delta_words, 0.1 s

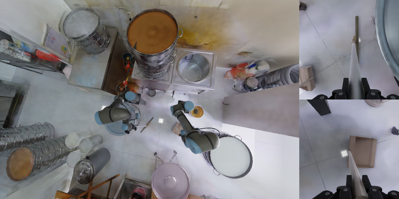R 372 1376 -363, 9 99 10, 89 -4 -45, 19. L -337 1291 -243, 16 97 -17, -74 23 63, 22. Camera 1318, -9 99 13, 100 9 0

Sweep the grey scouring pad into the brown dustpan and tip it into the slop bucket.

R right 0 tipaway 0 close 18 L left 16 down 1 away 18 tipaway 1 ccw 10 close 22
